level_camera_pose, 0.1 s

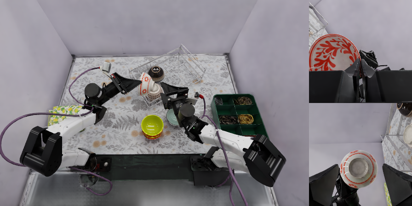R 38 640 426, -27 1 96, 0 100 -1, 83. L -78 584 433, 81 -20 55, 12 -86 -49, 3. Camera 888, -1 88 48, 100 1 0
R510660356473501596500600499083 L480646358581480555512414451003

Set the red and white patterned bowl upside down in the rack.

R506659358471501596500600499084 L480646358581480555512414451000
